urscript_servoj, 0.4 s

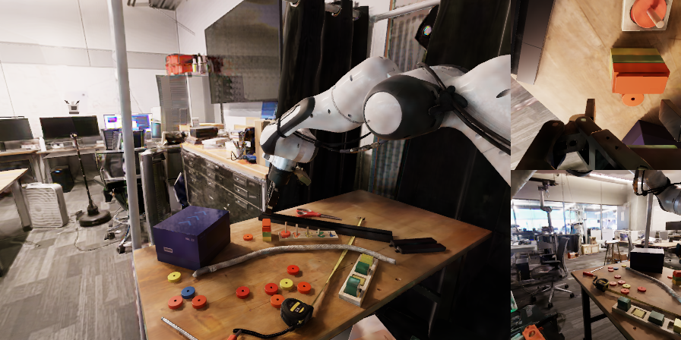R joints -5 41 -15 -82 33 128 -78, 750 -159 108, 23 21 -95, -69 73 -1, 61. Camera 132 481 487, 71 -66 -25, -69 -72 -3
servoj([-0.0809, 0.7101, -0.2598, -1.4299, 0.5762, 2.2258, -1.3689])
rq_move(63)

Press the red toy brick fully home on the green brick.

servoj([-0.2189, 0.5705, -0.1377, -1.6498, 0.8345, 2.3030, -1.6619])
rq_move(0)
